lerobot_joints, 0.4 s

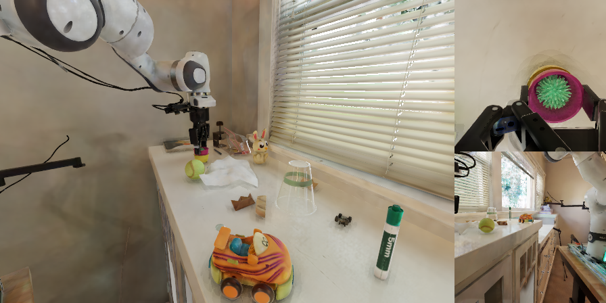R joints 3 33 18 -82 -12 114 85, 680 213 49, 0 0 -100, 87 50 0, 59. Camera 185 -462 281, 66 70 -28, 73 -69 -1
{"j1.pos": 3.4, "j2.pos": 33.4, "j3.pos": 18.4, "j4.pos": -81.7, "j5.pos": -11.9, "j6.pos": 113.9, "j7.pos": 84.5, "grip.pos": 67}

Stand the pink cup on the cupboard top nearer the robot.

{"j1.pos": 1.8, "j2.pos": 24.5, "j3.pos": 19.8, "j4.pos": -90.9, "j5.pos": -9.9, "j6.pos": 114.3, "j7.pos": 84.8, "grip.pos": 22}
